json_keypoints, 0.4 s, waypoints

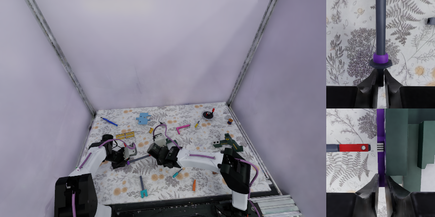R 282 49 73, 62 17 -76, 26 -97 -1, 10. L 270 265 60, 13 -48 -87, -97 -25 0, 9. Camera -95 53 879, 70 -5 -72, -9 -100 -2
{"right": {"points": [206.7, 28.1, 164.5, 277.9, 63.3, 73.3, 285.5, 34.5, 73.0]}, "left": {"points": [255.0, 323.6, 163.6, 256.5, 261.8, 59.8, 284.5, 269.2, 59.8]}}

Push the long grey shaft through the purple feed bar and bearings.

{"right": {"points": [206.4, 27.7, 165.0, 279.2, 57.9, 73.9, 284.3, 38.6, 73.8]}, "left": {"points": [254.6, 317.0, 164.0, 260.3, 256.9, 59.8, 279.6, 262.1, 59.8]}}
